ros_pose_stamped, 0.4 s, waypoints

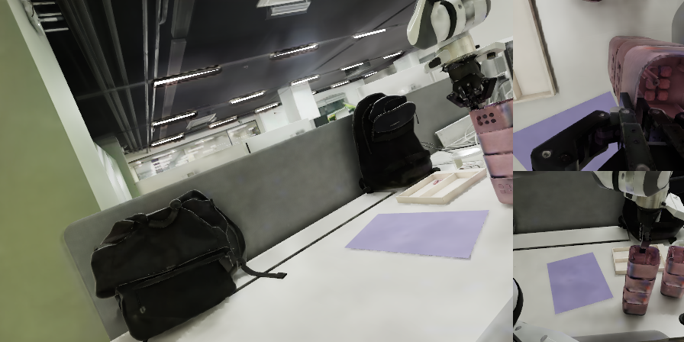R 420 -271 269, -8 5 -100, -99 9 8, 4. Camera -83 600 399, 95 -30 -7, -31 -88 -36
pose: {position: {x: 0.4198, y: -0.2708, z: 0.2686}, orientation: {x: 0.672, y: -0.740, z: -0.042, w: 0.013}}
gripper: {position: 0.0041}

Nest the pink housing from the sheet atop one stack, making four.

pose: {position: {x: 0.4110, y: -0.2628, z: 0.2687}, orientation: {x: 0.672, y: -0.740, z: -0.019, w: 0.019}}
gripper: {position: 0.0000}
